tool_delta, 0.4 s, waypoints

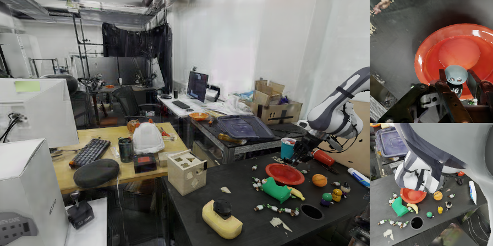R 561 484 782, -28 95 17, -16 13 -98, 30. Camera 603, 0 35 94, 100 -1 0

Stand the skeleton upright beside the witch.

R528504430512482577470
